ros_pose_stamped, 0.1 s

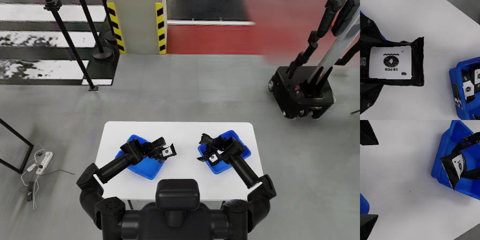R 503 -134 147, 14 61 -78, 99 -16 6, 103. L 492 89 134, 26 -49 -83, -94 -34 -9, 65. Camera -120 -17 1431, 57 0 -82, 1 -100 0
right_pose: {position: {x: 0.5032, y: -0.1338, z: 0.1469}, orientation: {x: -0.713, y: -0.619, z: -0.268, w: 0.192}}
right_gripper: {position: 0.1034}
left_pose: {position: {x: 0.4922, y: 0.0891, z: 0.1336}, orientation: {x: 0.777, y: -0.561, z: 0.258, w: 0.126}}
left_gripper: {position: 0.0651}

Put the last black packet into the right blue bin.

right_pose: {position: {x: 0.5034, y: -0.1096, z: 0.1531}, orientation: {x: -0.665, y: -0.676, z: -0.259, w: 0.185}}
left_pose: {position: {x: 0.4910, y: 0.0563, z: 0.1377}, orientation: {x: 0.740, y: -0.605, z: 0.261, w: 0.132}}
left_gripper: {position: 0.0239}
